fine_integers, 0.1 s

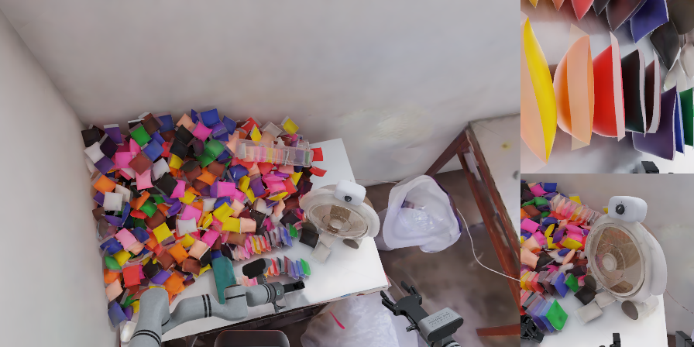R 236 -422 207, 77 30 -56, 37 -93 1, 64. L 290 -181 13, 23 -66 -71, 11 -71 70, 0. Camera 64 -21 1300, 45 -2 -89, -2 -100 1
23647,-42168,20679,-25896,-5039,-13691,6420,29024,-18085,1303,23606,2491,2215,0

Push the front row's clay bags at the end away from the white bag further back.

23647,-42169,20679,-25897,-5039,-13691,6420,29559,-20999,1549,23496,2459,2084,0
